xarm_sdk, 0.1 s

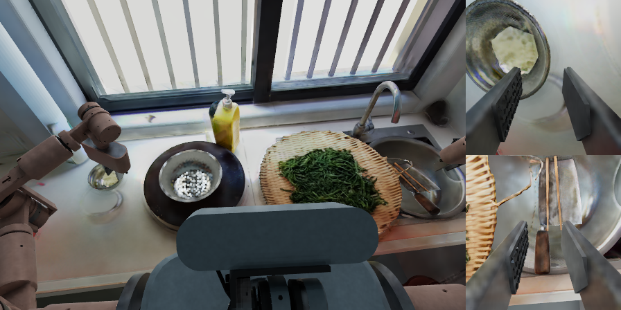R 445 -670 153, 28 0 -96, -2 -100 -1, 29. L 520 446 88, 9 18 -98, -41 -89 -20, 36. Camera -38 33 869, 62 -2 -78, -4 -100 -2
right.set_servo_cartesian([445.4, -670.1, 153.4, -179.6, -16.0, -1.4])
right.set_gripper_position(305)
left.set_servo_cartesian([520.0, 446.2, 88.1, -168.5, -0.1, -24.8])
left.set_gripper_position(375)

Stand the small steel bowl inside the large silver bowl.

right.set_servo_cartesian([445.5, -670.0, 153.2, -179.6, -16.0, -1.3])
right.set_gripper_position(306)
left.set_servo_cartesian([527.2, 450.4, 50.4, -168.6, -0.1, -25.4])
left.set_gripper_position(373)
